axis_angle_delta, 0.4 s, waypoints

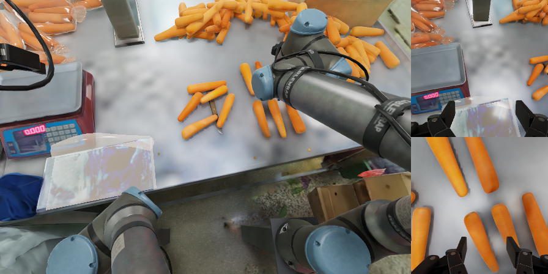R 511 -261 108, 1 0 -100, -21 -98 0, 62. L 373 364 431, 47 1 -88, 0 -100 -1, 87. Camera 76 1 752, 39 -1 -92, -3 -100 0

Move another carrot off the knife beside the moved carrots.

right position: 2.3 15.0 -3.1; rotation: -0.01 0.04 -1.00 11.0
